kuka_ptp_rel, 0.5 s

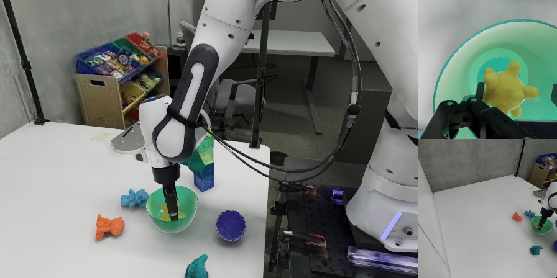R joints -17 44 11 -119 -3 154 -29, 520 -31 53, -13 13 -98, -39 90 17, 79. Camera 300 554 657, 17 -85 -50, -98 -19 0

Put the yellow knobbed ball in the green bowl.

PTP_REL {A1 -1.94, A2 -9.86, A3 2.27, A4 -2.91, A5 1.65, A6 -6.96, A7 -0.45}
GRIP(79.0)
